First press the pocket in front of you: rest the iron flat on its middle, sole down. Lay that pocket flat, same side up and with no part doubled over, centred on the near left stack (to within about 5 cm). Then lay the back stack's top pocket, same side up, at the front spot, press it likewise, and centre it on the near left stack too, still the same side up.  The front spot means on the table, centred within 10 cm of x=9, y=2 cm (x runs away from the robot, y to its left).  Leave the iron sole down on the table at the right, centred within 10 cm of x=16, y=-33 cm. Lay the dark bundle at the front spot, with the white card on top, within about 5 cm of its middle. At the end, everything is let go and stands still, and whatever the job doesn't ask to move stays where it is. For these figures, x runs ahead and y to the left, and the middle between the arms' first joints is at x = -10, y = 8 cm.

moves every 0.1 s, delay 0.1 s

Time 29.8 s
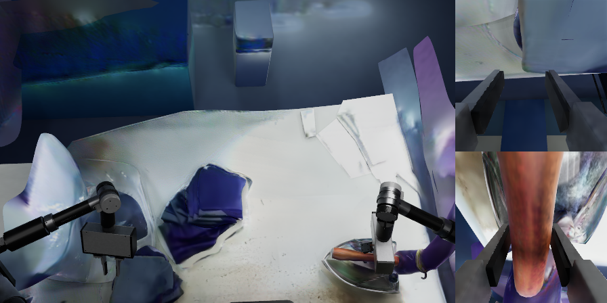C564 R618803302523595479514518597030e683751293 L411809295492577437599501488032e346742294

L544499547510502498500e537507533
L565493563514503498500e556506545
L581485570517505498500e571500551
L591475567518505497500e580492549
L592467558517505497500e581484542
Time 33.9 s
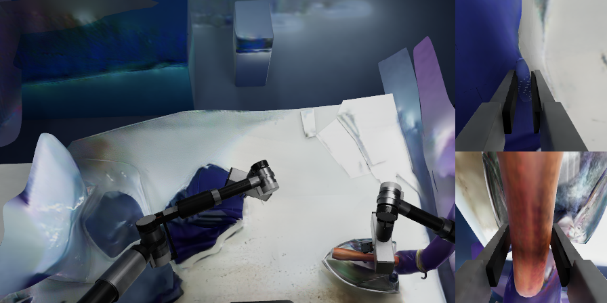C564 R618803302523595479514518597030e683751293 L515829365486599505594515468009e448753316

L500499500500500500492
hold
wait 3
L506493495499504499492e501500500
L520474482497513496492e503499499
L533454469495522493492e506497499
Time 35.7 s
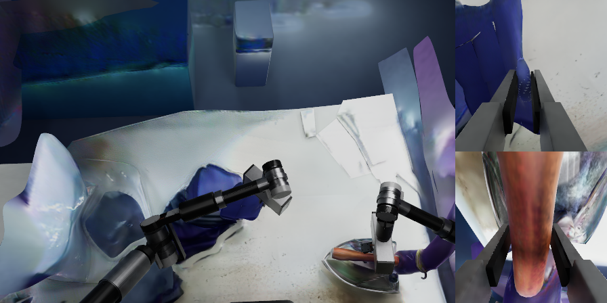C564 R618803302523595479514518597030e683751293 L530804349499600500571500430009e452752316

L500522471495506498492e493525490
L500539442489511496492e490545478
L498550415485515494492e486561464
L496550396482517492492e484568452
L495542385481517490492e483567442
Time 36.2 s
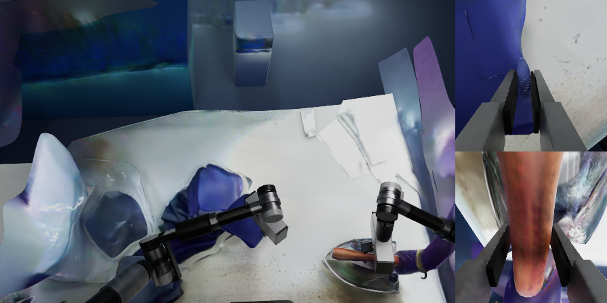C564 R618803302523595479514518597030e683751293 L531819321506598484557483419009e447771304

L493530385481516489492e483559437
L492517396483514490492e485548439
L493507418487510491492e488534449
L495502449492506494492e492520467
L498501480497502498492e497508487
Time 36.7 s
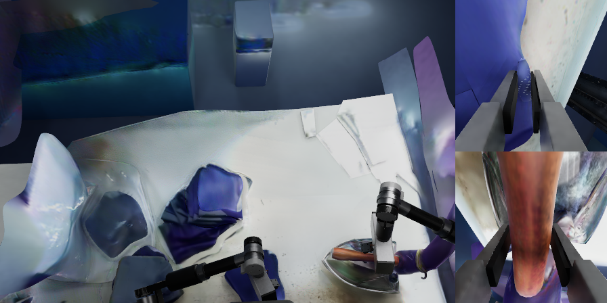C564 R618803302523595479514518597030e683751293 L530830271516588454530452418009e441796277

L500501496
hold
hold
hold
L500500500500500500518
L500500500500500500518
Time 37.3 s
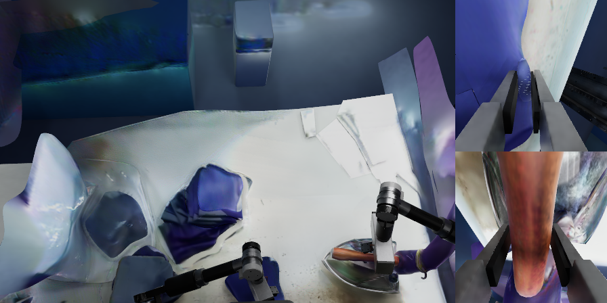C564 R618803302523595479514518597030e683751293 L529830267516587453528450418009e440798274

L500500500500500500506
hold
hold
hold
hold
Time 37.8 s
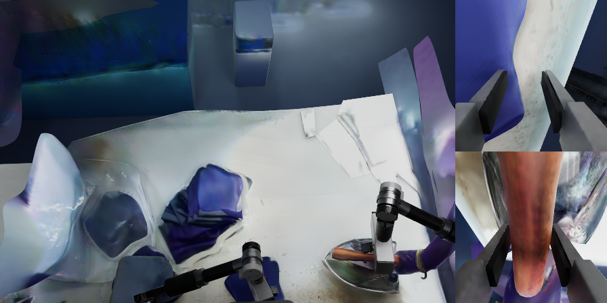C564 R618803302523595479514518597030e683751293 L529830267516587453528450418026e440798274

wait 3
L499488503e503497503
L498468509e509493509
L498465510e510491511
L500482506e505495506
L501496502
hold
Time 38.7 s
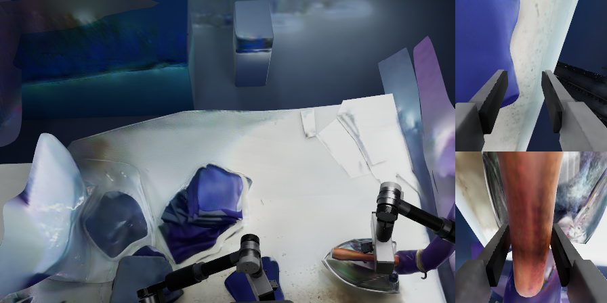C564 R618803302523595479514518597030e683751293 L528820271516587453529451418026e443795277

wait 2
L498500500e499500500
L494500502499497502500e496501501
L489500504497492505500e492501502
L484500506496489507500e488502503
L479500507496487509500e485502504
L475499509495484510500e481502505
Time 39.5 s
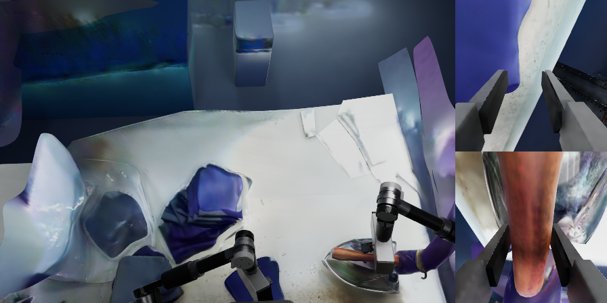C564 R618803302523595479514518597030e683751293 L523819272515586451543449425026e439796278

L472498511495482511500e478502505
L469498512495480513500e477502505
L467497512495479514500e476501505
L465496512495479515500e474501506
L463495513495478515500e473500506
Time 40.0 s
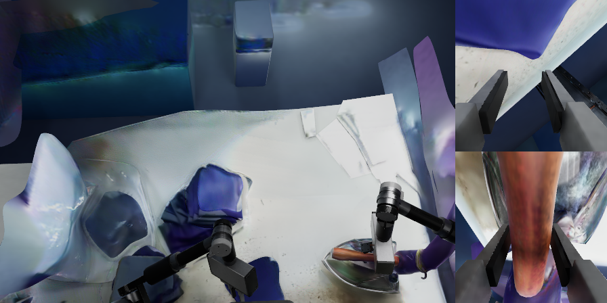C564 R618803302523595479514518597030e683751293 L507818277514584447577457453026e427797280

L463494513496478515500e472499505
L464493512496479515500e474498505
L465493511497479514500e474498504
L467493510498480513500e475497504
L469492509498482513500e478497504
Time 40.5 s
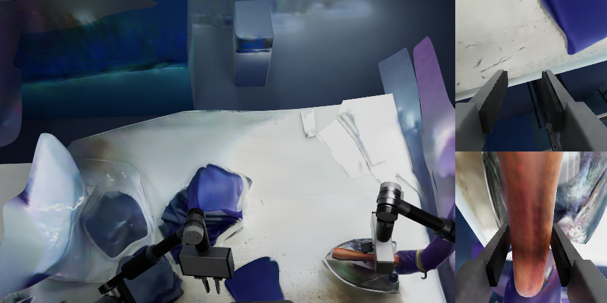C564 R618803302523595479514518597030e683751293 L489815282513583445597477489026e415796282

L472493508498485512500e481496504
L476494507498487510500e483497503
L481495505499489507500e486497502
L487496504500492505500e489498501
L492497502500496503500e494499501
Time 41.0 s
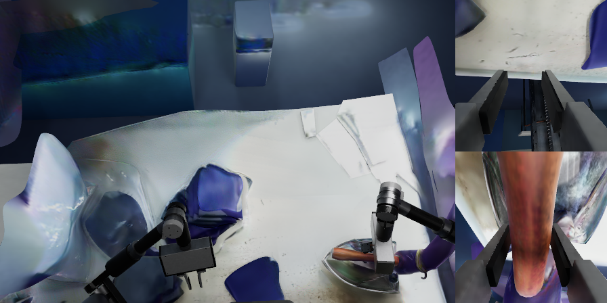C564 R618803302523595479514518597030e683751294 L475811285512583445598498518026e405795283

L497499501e498499500
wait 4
R498500501e498501502
R490501504e491503510
R478502507500498500490e480507520
R465503510500495501490e468510529
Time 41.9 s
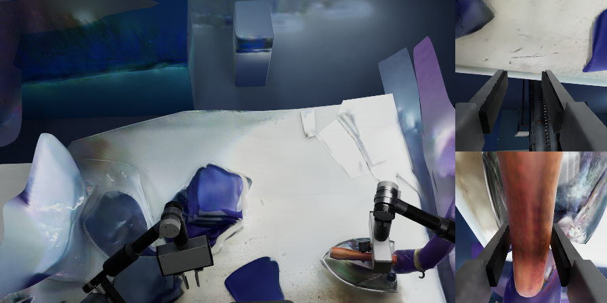C564 R615803303523595479514518597030e680752297 L474810285512583446598500521026e403794283

R454504511499494501490e458512535
R446504510499494501490e448513538
R438504507499493501490e439514538
R432503502499492500490e431513535
R428501496500491500490e424512531
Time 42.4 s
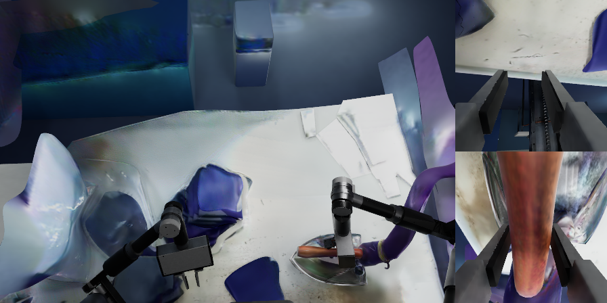C564 R588805307524595481504519598030e654758313 L474810285512583446598500521026e403794283

R425500490500491501490e420511524
R426498484500492500490e419509517
R430496479500492500490e421506510
R434495474500492500490e424504504
R441495472500492500490e430502498
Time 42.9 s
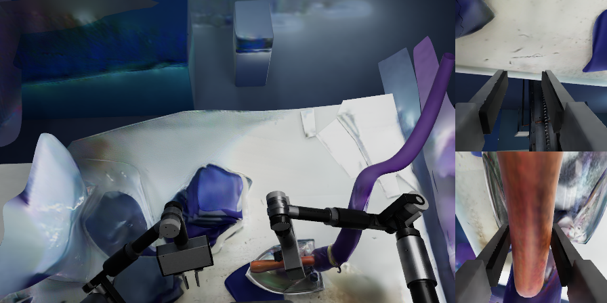C564 R551804299527595484490519598030e614762322 L474810285512583446598500521026e403794283

R449494473501493500490e439500494
R459494476501495500490e450499493
R471495480501496500490e464499493
R484497488e479499495
R494499495e493500498
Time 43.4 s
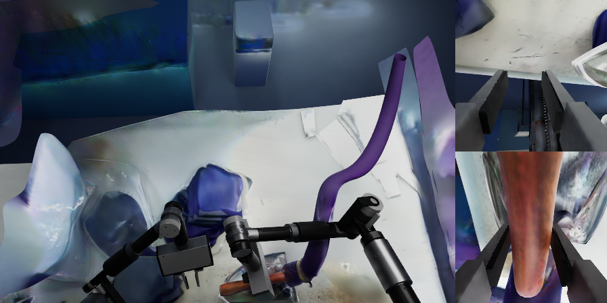C564 R531802287528595488481518597030e588763319 L474810285512583446598500521026e403794283

R498500499
hold
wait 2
R500511500e503504498
R500531500e509511495
R501535499e510512494
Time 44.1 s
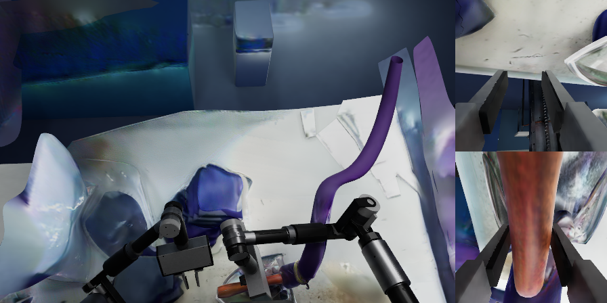C564 R529803286528595489481517597030e587763318 L474810285512583446598500521026e403794283

R502518499e505507497
R501504500
hold
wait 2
R500500500500500500514
R500500500500500500513
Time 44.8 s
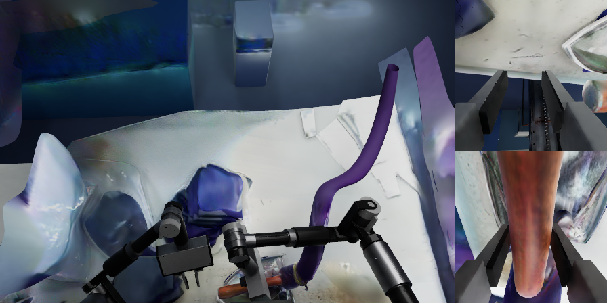C564 R529812286528595489481517597032e589766317 L474810285512583446598500521026e403794283

R500500500500500500507
hold
hold
hold
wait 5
R500500500500500500460
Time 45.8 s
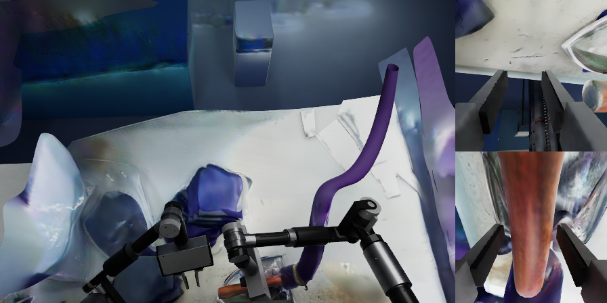C564 R529812286528595489480517597043e589766317 L474810285512583446598500521026e403794283

R500500500500500500460
R500500500500500500471
R500500500500500500471
R500500500500500500471
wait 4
R500489500e497497502
R500469500e491490505
R499465500e490488505
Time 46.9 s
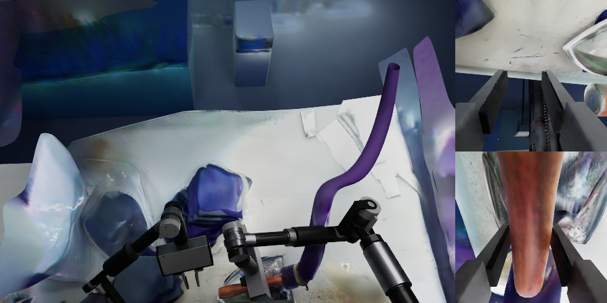C564 R529811286529595489481517597030e589766317 L474810285512583446598500521026e403794283

R498482500e494493503
R499496500
hold
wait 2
R503499502499501500490e504502500
R512499507498503501490e516507500
